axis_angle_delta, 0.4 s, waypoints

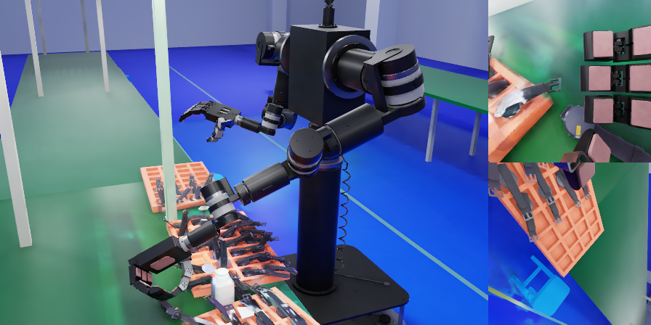R 351 -469 269, 92 2 -38, 2 -100 0, 117, tips -37 84 167, 68 210 227, 65 238 202, 65 257 170. L 733 421 48, -4 -20 -98, -91 -39 12, 10, tips -18 -100 155, -33 -109 130, -40 -126 106, -39 -144 80. Camera 940 1680 945, -32 -88 -34, -94 34 0

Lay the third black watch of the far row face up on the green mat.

right thumb: 0.0 0.0 0.0; index: 0.0 0.0 0.0; middle: 0.0 0.0 0.0; ring: 0.0 0.0 0.0
left position: -0.2 0.2 0.0; rotation: 0.14 -0.93 0.35 1.1; gripper: 2.9; thumb: -0.1 0.1 0.1; index: 0.0 -1.9 1.6; middle: 0.1 -2.2 1.7; ring: 0.0 -2.2 1.6
